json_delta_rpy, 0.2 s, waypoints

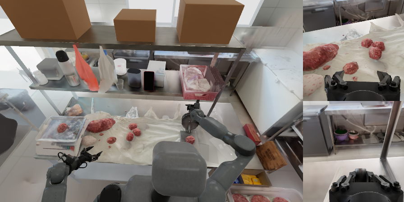R 783 -307 179, 83 -5 -56, -6 -100 0, 26. L 302 439 192, 76 -33 -56, -40 -92 -1, 83. Camera -116 35 1145, 70 2 -72, 5 -100 1

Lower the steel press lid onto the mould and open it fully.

{"right": {"position": {"x": 14.5, "y": -3.6, "z": -24.5}, "rotation": {"roll": 0.0, "pitch": 3.5, "yaw": -0.4}, "grip": 0.00}, "left": {"grip": 0.94}}
